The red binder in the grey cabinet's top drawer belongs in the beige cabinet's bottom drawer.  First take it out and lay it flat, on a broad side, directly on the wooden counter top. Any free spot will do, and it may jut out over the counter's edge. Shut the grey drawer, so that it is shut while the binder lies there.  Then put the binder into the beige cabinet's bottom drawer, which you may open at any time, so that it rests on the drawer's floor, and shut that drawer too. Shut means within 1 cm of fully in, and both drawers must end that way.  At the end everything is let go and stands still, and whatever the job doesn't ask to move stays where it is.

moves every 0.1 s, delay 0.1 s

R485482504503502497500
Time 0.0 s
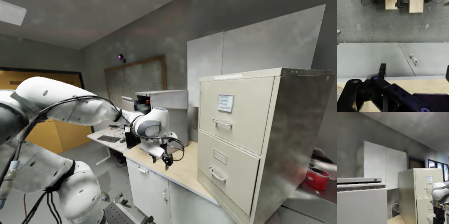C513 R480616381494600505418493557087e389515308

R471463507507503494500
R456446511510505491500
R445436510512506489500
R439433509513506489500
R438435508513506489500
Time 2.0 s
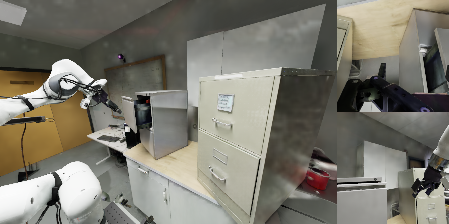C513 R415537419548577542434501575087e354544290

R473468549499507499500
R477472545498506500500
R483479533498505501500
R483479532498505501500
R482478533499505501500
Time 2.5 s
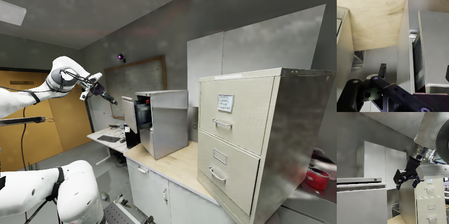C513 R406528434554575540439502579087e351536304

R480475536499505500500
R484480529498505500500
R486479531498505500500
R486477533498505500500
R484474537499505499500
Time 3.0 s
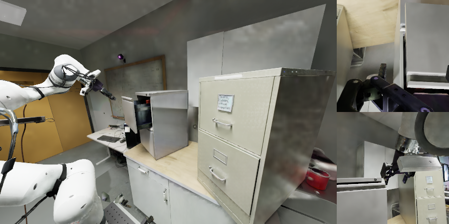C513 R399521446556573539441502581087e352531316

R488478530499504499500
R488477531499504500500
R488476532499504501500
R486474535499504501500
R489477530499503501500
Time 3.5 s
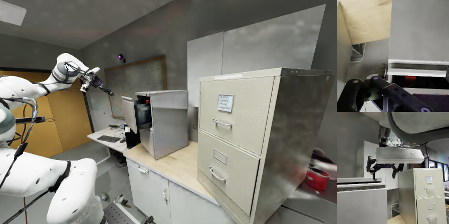C513 R392514459558572538444502583087e354527330

R492478528
R494480524499501503500
R495481521499501503500
R496483517499501503500
R497484514
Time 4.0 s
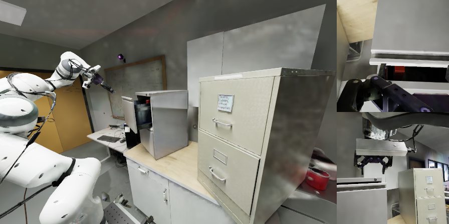C513 R390510468557573538444502583087e357525341

R498486511
R498488508500501502500
R499489507
R499490506
R499491506
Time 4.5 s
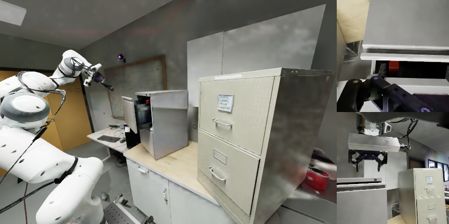C513 R388507472556573539443501582087e360524347

R500492504
R501493502
R502494499
R502495498
R502495497
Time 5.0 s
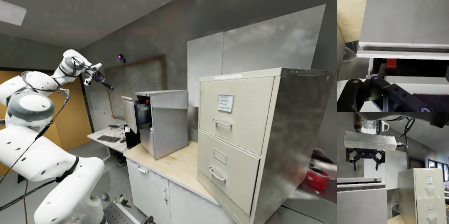C513 R388506474556573539443501582087e361524350

R502496498
R502496499
R502497499
hold
hold
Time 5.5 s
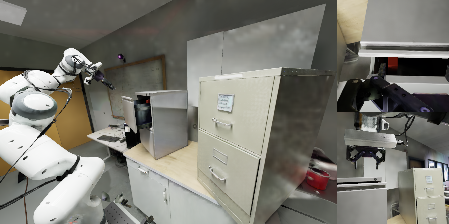C513 R388505473556574537444500583087e362523351

hold
hold
hold
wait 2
R513506505498499503484
R526511511496499506484
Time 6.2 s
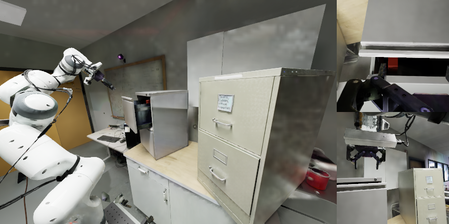C513 R389505473556574537444500583079e365522353

R537516516494499509487
R543518520493498510500
R543517521493497512500
R539515520493496512500
R534517519494496511500
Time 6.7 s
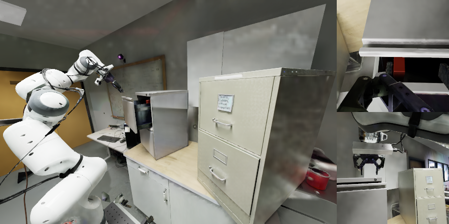C513 R407512480548583529446501584071e372521359

R531519519495496510500
R525519517495496509500
R519526516496496506500
R516532515498496504500
R512538515499497503500
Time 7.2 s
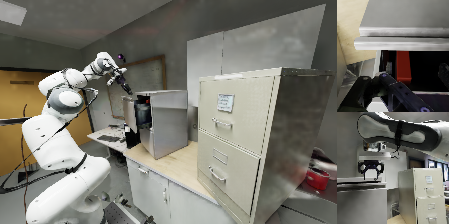C513 R418519484541588525446502584071e378520365

R511544517500496502500
R504534512501496502500
R498522506501497501500
R492510501502497501500
R489504499502497500500
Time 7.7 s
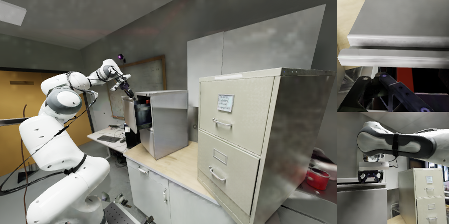C513 R419529486539589524445502583071e377520363

R488503498503498500500
R487504498502498500500
R481506493
R474507489
R463508482
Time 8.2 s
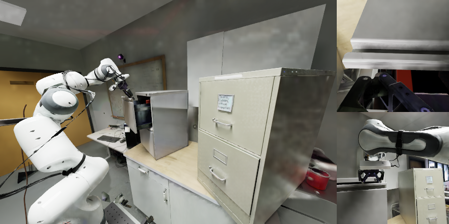C513 R417528484540588526444501583071e374519358

R454509476
R458509480
R455510477
R454511474
R458512475
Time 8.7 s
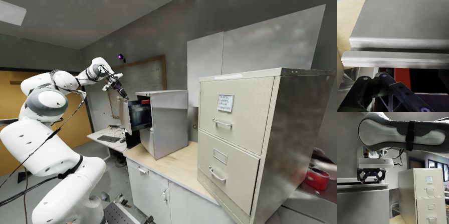C513 R407527478541587527444501583071e369520352

R453512472
R450512469499499503500
R454512472499499503500
R451512470499499503500
R449512468499499503500
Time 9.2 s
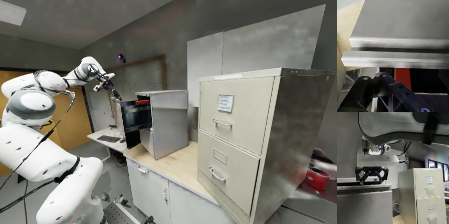C513 R394527470542587527444501583071e364521345

R454512471499499503500
R452512470499499504500
R451513469499498504500
R455513472499498504500
R459513475499498504500
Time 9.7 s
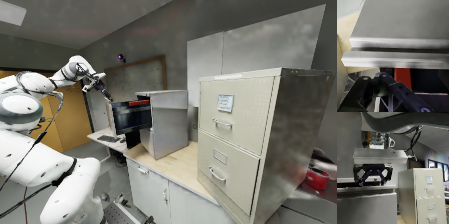C513 R382527461542587527444501583071e359523339

R467513479499499504500
R473513484499499504500
R479513487499499504500
R482513490499498504500
R484513491499498504500
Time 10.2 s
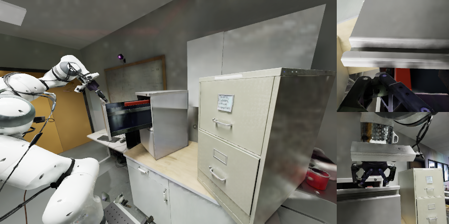C513 R376527458543586527444501583071e357525336

R484513491498498504500
R494508497498498504500
R504503503498498504500
R514499510498498504500
R523494517499498504500
R532490523499498504500
R537489527499498504500
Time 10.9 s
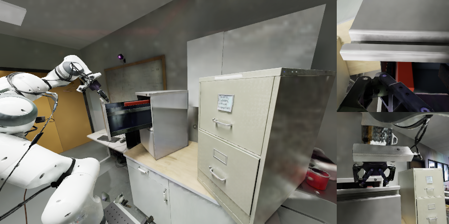C513 R383526461541588525445502584071e359523339

R530490524500497503500
R531492524500497502500
R530493524500497501500
R529494525
R522495521
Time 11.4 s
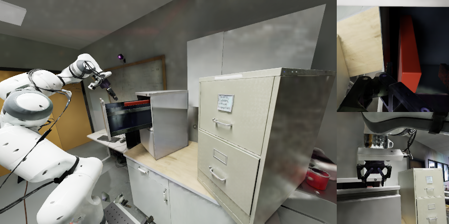C513 R395525468539589523446502584071e365521347

R520495519502497500500
R517494517502497500500
R516495517502497500500
R515496516
R513496515
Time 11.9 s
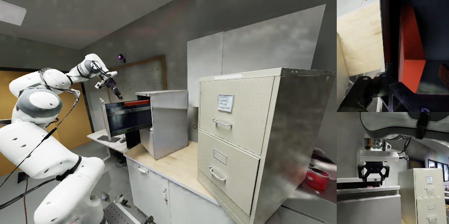C513 R401524471538590523446501584071e368520351

R511496514
R510496513
R510496512
R510497512501498499500
R509497511
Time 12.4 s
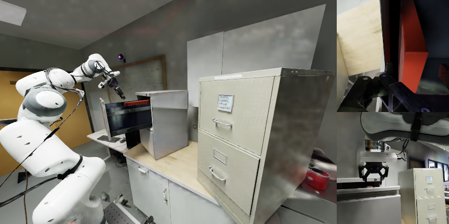C513 R404524473538590523446501584071e371519353

R506497510
R504497508
R502497506501497499500
R501498505501497499500
R501498505
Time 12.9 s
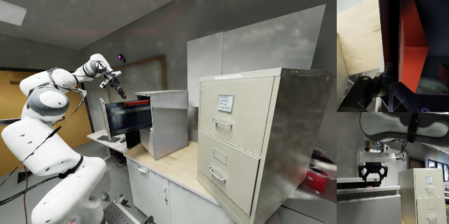C513 R406524475538590523446501584071e372519354

R501498505
R501498505
R501499504
R502500503
R501501502
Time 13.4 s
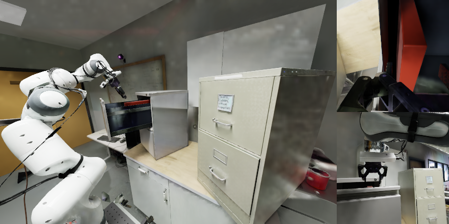C513 R406523476538589525444501583071e372519355

hold
hold
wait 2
R512506508498501503500
R524510516496501506500
R534513522495501509500
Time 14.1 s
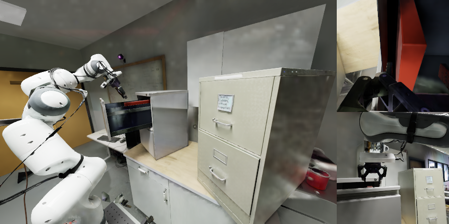C513 R408525478537590524445501583071e374519357

R528507516496500508500
R525507514495500510500
R519508513495499510500
R520512516494499510500
R518523515494500508500
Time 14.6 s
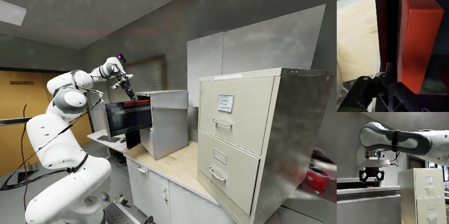C513 R423531487526595519445499583071e383520369

R515532512495500505500
R509535509496500502500
R499525506497500501460
R495515505499500500460
R493506504500500501460
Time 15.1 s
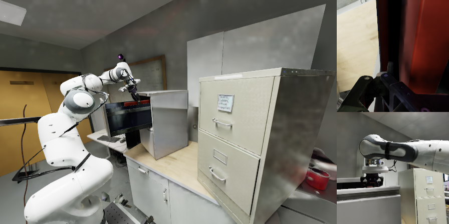C513 R428540489524596514445501583058e386522374

R494502503500500501460
R494501502500500501460
R495501501500500501460
R495501501500500501460
R495501501500500501460
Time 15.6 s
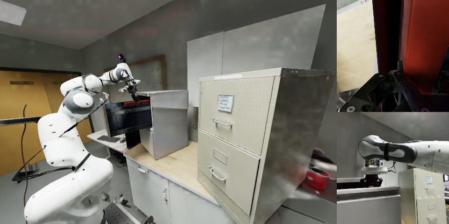C513 R428540490524596515445501583041e385523374

R495501501
R495501500
R496501500
R497501499
R491494494
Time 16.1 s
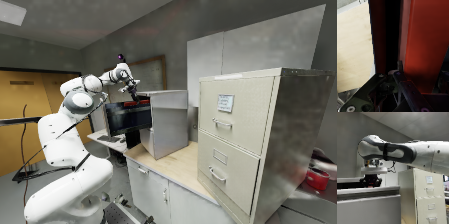C513 R427540490524596515444500583041e384523374

R485486489
R474485480
R467484474
R475485476
R476486474
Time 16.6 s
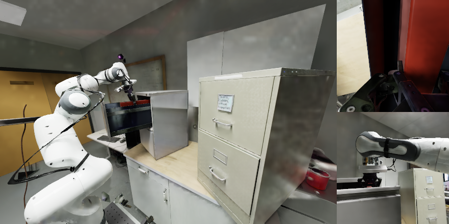C513 R416539486522597514444501583041e381522371

R480488471
R489490474
R487491473
R485492473
R487493475
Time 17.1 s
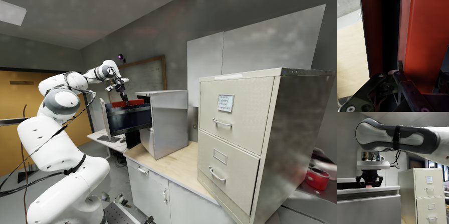C513 R404536478522596515444500583041e375520362

R489494478
R499496485
R509497490500502498490
R513476498503506499490
R512455504506509501490
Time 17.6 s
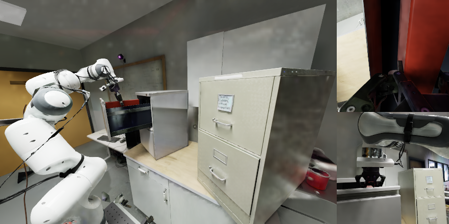C513 R397535474520597515444499583041e374519357

R510443508511514505490
R508438510515516508490
R507444509518518511490
R506451506518519512490
R507456504519520512490
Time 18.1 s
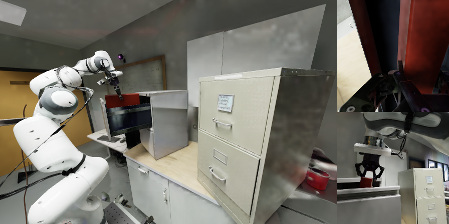C513 R396518477515595527464479591041e377518358

R509459504520520512490
R512456498521519513490
R516454493521519513490
R524448481519516513490
R529443472519513511490
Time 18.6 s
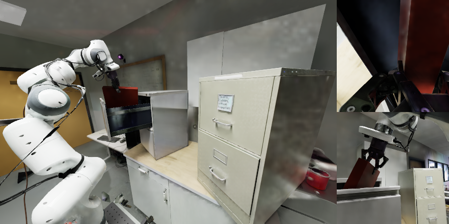C513 R396503473508589544485457589041e377516351

R534442464516508509490
R536443460514505508490
R539449455511501507490
R541456451509498506490
R540469459506497505490
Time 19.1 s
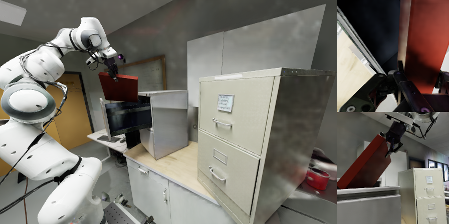C513 R405480453501581559493441580041e377514340

R536482471504498504490
R531493483502499504490
R526499491502499503490
R524501494501499503490
R524503496501500503490
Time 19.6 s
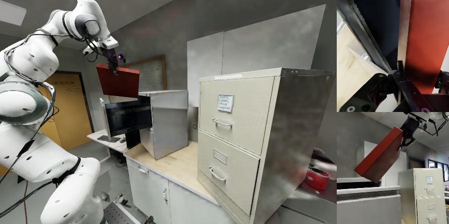C513 R410475445497578562492438578041e379513336

R523503497501500503490
R523504498501500503490
R523504498501500503490
R523504498501501503490
R521505500501501503490
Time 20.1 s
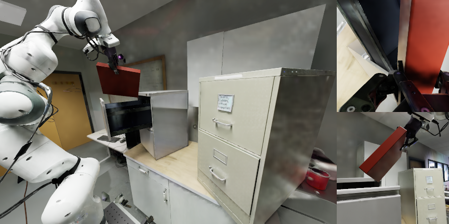C513 R413474441495578563491437577041e379513334

R519506503
R518507505
R517507506
R518507506
R518506506
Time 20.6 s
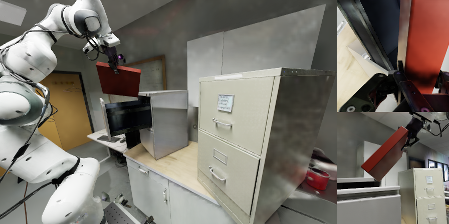C513 R414474440495578563492437577041e379513334

R516505506
R512502507
R507499506
R503498504
R501498502
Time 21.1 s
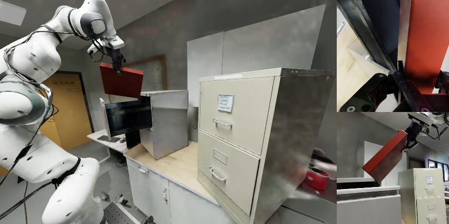C513 R418476442493577563494436577041e380513334

hold
hold
hold
hold
hold
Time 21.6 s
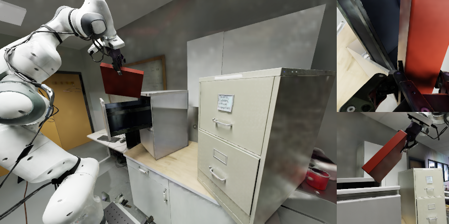C513 R418475442494577563493436577041e381513333

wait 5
R510504490500499501490
R521508480501498503490
R530512471502497504490
R525514473501496504490
R520521473501495505490
R516527474501494506490
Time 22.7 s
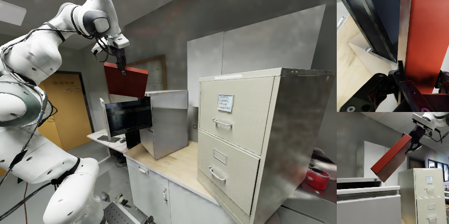C513 R429477436494576565495435576041e381513331

R517532473501493506490
R511527477501494505490
R511529478502494505490
R511532478502493506490
R514536477503493506490
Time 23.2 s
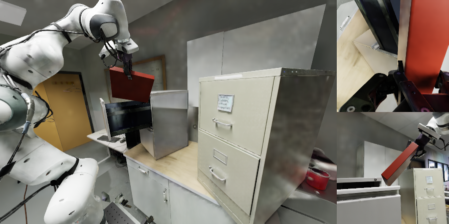C513 R439486428490576564495435576041e379513328

R509530482503494506490
R510531483504494506490
R510531484505494505490
R513534484506494505490
R509528487506495505490
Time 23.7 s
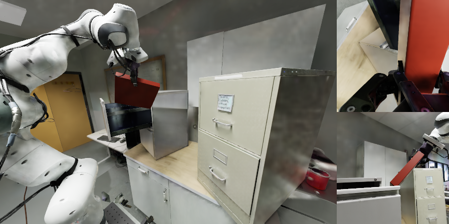C513 R449499421484575564496435576041e378514325

R510529488506495505490
R511530489507494505490
R513533488508494505490
R508527491508495504490
R508529491508495504490
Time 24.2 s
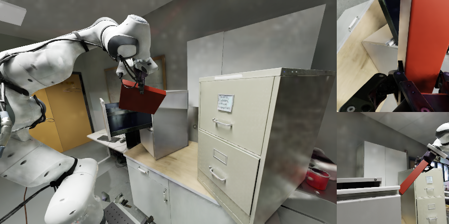C513 R459510416480573566496433574041e378514323

R508530492509495504490
R510534492509494505490
R505527494509495505490
R506528495510495505490
R508529496511494504490
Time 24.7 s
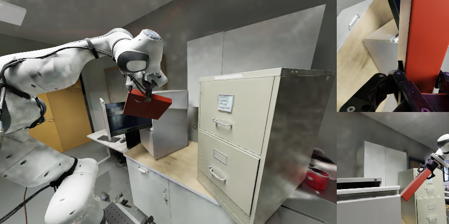C513 R466521413477569568497429571041e379514322

R511533496511494504490
R506527498510495504490
R507528499511495505490
R507529500511495505490
R509533499512494505490
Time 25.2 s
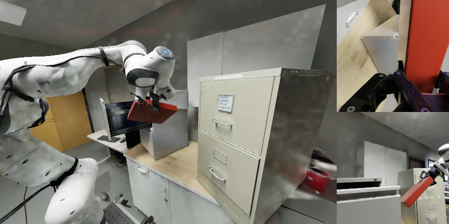C513 R474533410475564572496425566041e382513322

R505526500511495504490
R505527501512495504490
R505528502512495504490
R506532502513495504490
R502525502511496504490
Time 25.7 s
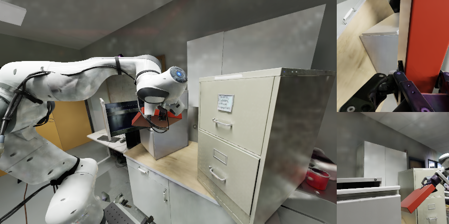C513 R482547408472558576496420559041e387512322

R502527503512496504490
R501528503512496504490
R502532503513496504490
R499525503512496504490
R499527504512496504490
